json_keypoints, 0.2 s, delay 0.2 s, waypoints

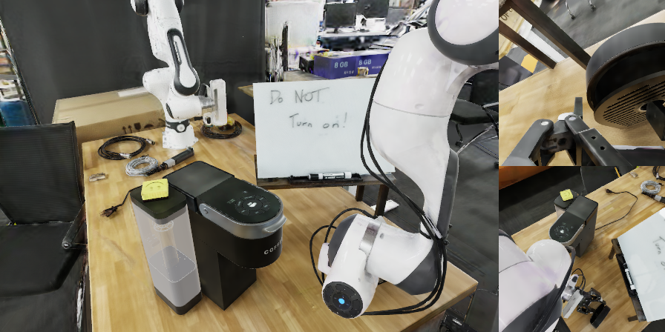R 421 -260 66, 19 -90 -40, -75 12 -64, 64. Camera 217 403 669, 61 -63 -48, -73 -68 -4
{"arm": {"points": [397.6, -152.9, 114.2, 452.6, -265.7, 93.5, 389.1, -255.2, 39.1]}}

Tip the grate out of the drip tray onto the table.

{"arm": {"points": [399.4, -141.7, 112.3, 454.1, -254.5, 91.6, 391.7, -243.8, 37.1]}}
